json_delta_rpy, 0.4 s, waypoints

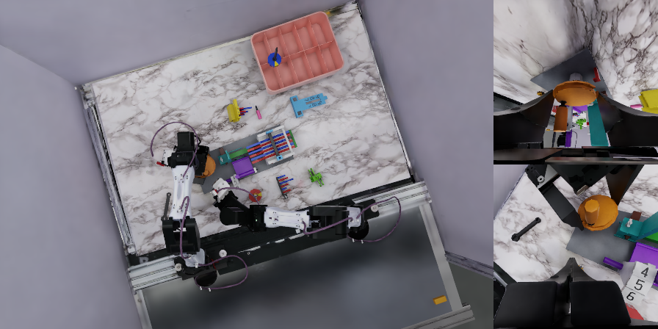R 227 176 67, 70 52 -49, 50 -84 -20, 0. L 341 187 53, -1 -1 -100, 90 -43 0, 82. Camera 228 49 1462, 5 -1 -100, -29 -96 0

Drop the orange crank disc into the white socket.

{"right": {"position": {"x": -0.2, "y": 1.9, "z": 1.3}, "rotation": {"roll": 0.2, "pitch": 0.1, "yaw": 0.2}}, "left": {"position": {"x": 0.6, "y": -0.2, "z": -12.8}, "rotation": {"roll": 0.5, "pitch": -0.1, "yaw": -0.5}, "grip": 0.46}}
